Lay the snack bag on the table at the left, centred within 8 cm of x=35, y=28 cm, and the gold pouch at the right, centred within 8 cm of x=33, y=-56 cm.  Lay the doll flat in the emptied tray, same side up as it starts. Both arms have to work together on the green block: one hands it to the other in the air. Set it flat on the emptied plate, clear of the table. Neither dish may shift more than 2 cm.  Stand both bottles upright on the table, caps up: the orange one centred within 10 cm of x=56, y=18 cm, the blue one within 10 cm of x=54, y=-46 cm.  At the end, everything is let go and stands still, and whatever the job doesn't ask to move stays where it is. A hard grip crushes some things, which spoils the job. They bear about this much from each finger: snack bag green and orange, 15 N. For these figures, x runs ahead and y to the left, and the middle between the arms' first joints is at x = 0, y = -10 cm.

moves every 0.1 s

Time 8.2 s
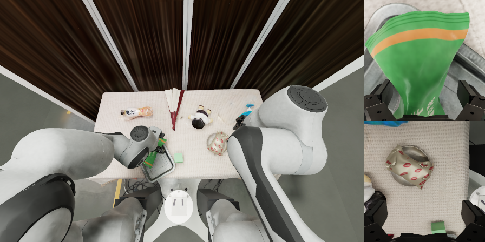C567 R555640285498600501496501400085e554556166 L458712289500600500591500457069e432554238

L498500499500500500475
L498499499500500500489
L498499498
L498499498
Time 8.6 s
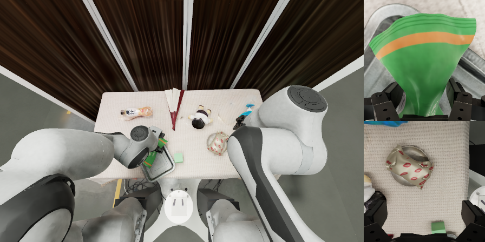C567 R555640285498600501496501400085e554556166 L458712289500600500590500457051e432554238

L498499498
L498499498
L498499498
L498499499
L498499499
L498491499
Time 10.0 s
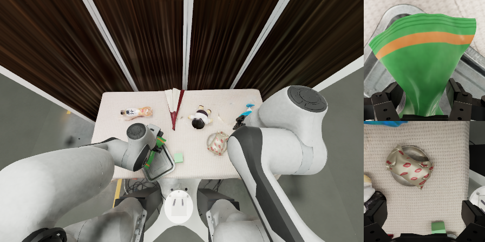C567 R555640285498600501496501400085e554556166 L457703288500600500591500458051e436550224

L502500502
L502500502
L502500502
L503500502
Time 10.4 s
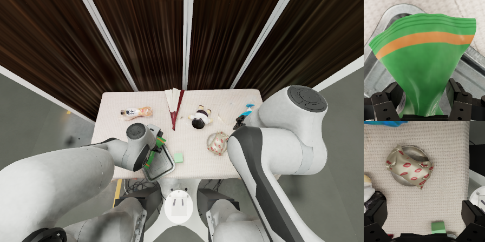C567 R555640285498600501496501400085e554556166 L457703288500600500590500457051e436550224

L503500502
L503500502
L503500502
L502500502
L502500502
L488495503
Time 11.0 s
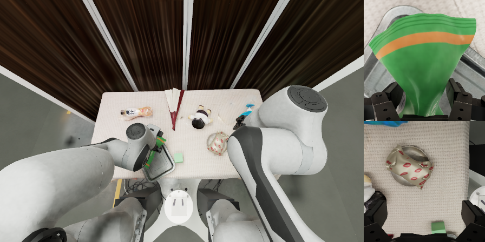C567 R555640285498600501496501400085e554556166 L457703289500600500591500457051e436550224

L474490504
L462485505
L450485505
L444487503
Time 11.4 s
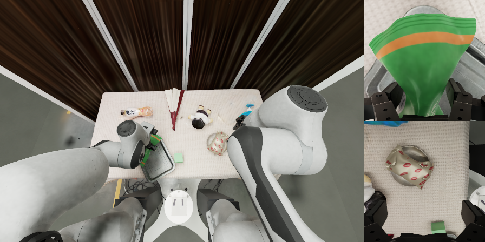C567 R555640285498600501496501400085e554556166 L449701291502600501590498457051e436549222

L443490500
L444495497
L445498496
L446500496
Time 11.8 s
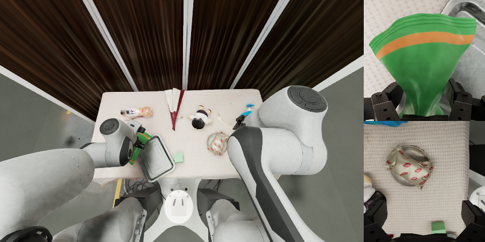C567 R555640285498600501496501400085e554556166 L435699293502600502590499457051e434549220

L446501497
L446502498
L446503499498501502500
L446504501498501502500
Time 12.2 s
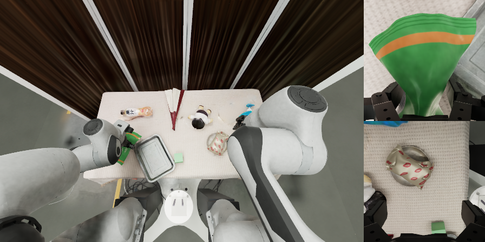C567 R555640285498600501496501400085e554556166 L419699293501600502591500459051e430549220

L446506503498501502500
L449507505
L463508504497501501500
L472518503497502500500
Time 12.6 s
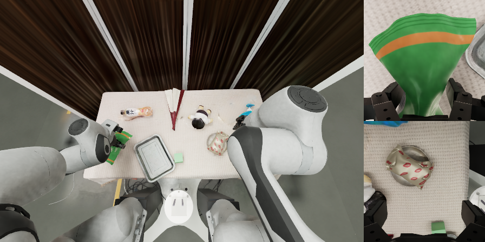C567 R555640285498600501496501400085e554556166 L406699294500600503591501459051e427549222

L480524502497502500500
L482528502497502500500
L483528502
L484526503
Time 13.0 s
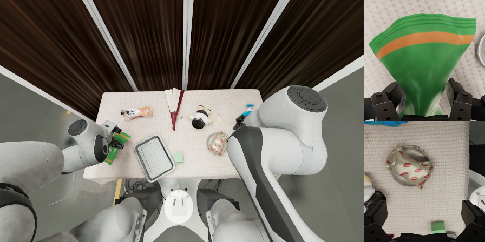C567 R555640285498600501496501400085e554556166 L403704294501600502591500458051e422551227

L487523503
L490520502
L492518502
L493516501
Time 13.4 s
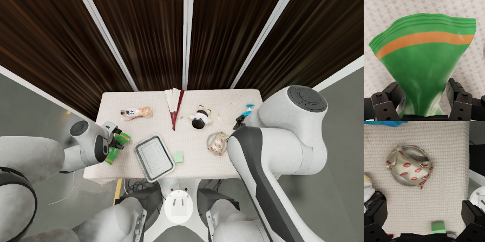C567 R555640285498600501496501400085e554556166 L402708294501600501590500457051e419553232

L493515501
L494515501
L494513501
L495511501
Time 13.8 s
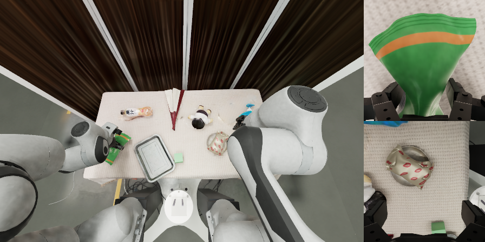C567 R555640285498600501496501400085e554556166 L401710294501600501590499457051e417554234

L496509502
L496507502
L497506502
L498505501
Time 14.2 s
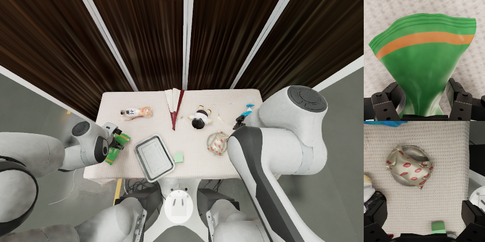C567 R555640285498600501496501400085e554556166 L400712294500600500591500458051e416555236

L500503501
hold
hold
L500498500
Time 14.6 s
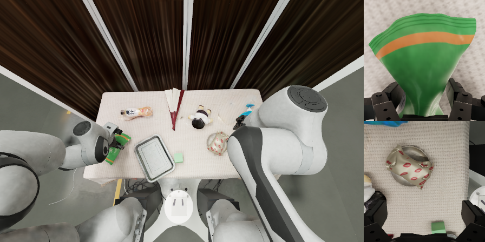C567 R555640285498600501496501400085e554556166 L400713294500600500591499458051e415555237

L500498499
L500498499
L500498499
L500498499
L500498499
L500498499
R500513504500492500500 L500498499500500500524
R501526508500484500500 L500498499500500500524
R501539512500476499500 L500498499500500500522
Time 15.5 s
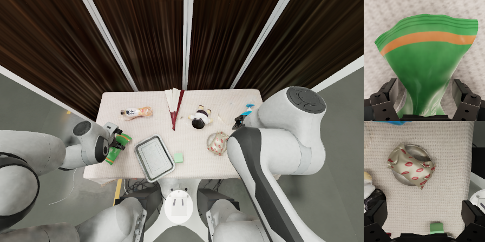C567 R555642286498600502504503400085e555556167 L400713294500600500591499458069e415555237

R502550513499473499500 L500498499500500500511
R502554514498472498500 L500488499
R502555515498471498500 L500479499
R502549514498473498500 L500465498
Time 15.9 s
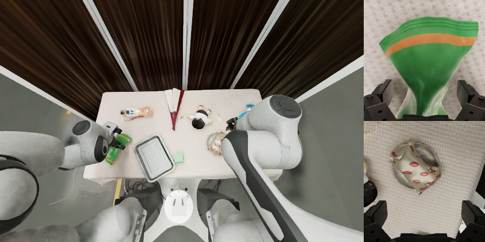C567 R556655290498600502531503405085e557553175 L400711295500600500591500458074e417554235

R502544513498476499500 L501454496
R502539512498478499500 L501449495
R503536511498479499500 L502446493
R503536511499479498500 L503446491
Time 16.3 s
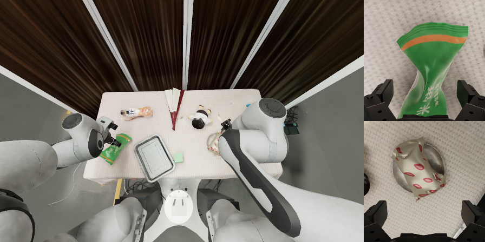C567 R556664293498600501548502412085e559550184 L399699297499600500591501458074e423550225

R502536510499480498500 L504449490
R502538510499479498500 L506466491
R502539509499479498500 L508482492
R502537509499480498500 L510495493500501497500
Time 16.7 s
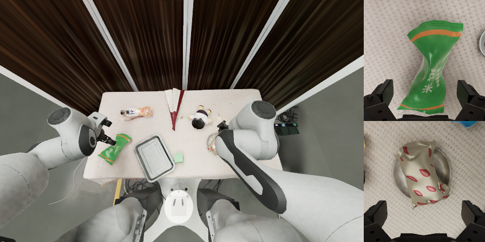C567 R556673296499600501566502425085e559548194 L397685296497600501591503459074e431548212

R502528506499486499500 L511504493499501496500
R502525505499488499500 L511506494499501496500
R502521505499489499500 L509504496500501497500
R502519506500489499500 L505502499
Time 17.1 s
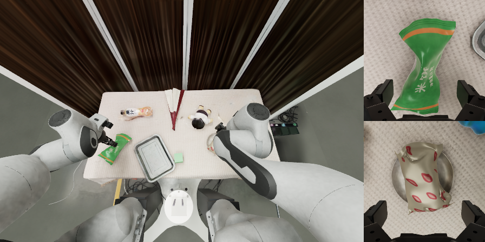C567 R556679297499600500574501433085e559548201 L400686294500600500591500458074e432548211

R502518506499490499500 L502500501
R502517505499491499500 L500499502
R501517505499492499500 L499499501
R501516506500492499500 L499499501
